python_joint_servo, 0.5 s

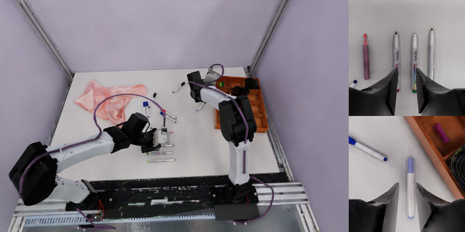R joints 17 121 88 -22 38 45, 505 -233 65, 62 -44 -65, -63 -78 -7, 26. L joints -45 83 47 -14 25 38, 212 17 84, 10 -70 -70, -99 -2 -13, 26. Camera -126 -48 864, 54 -2 -84, -4 -100 0
right.servo_j([0.298, 2.106, 1.532, -0.380, 0.672, 0.793])
right.gripper.move(0.026)
left.servo_j([-0.792, 1.455, 0.823, -0.252, 0.428, 0.664])
left.gripper.move(0.026)

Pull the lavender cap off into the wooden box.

right.servo_j([0.230, 2.208, 1.728, -0.497, 0.587, 0.757])
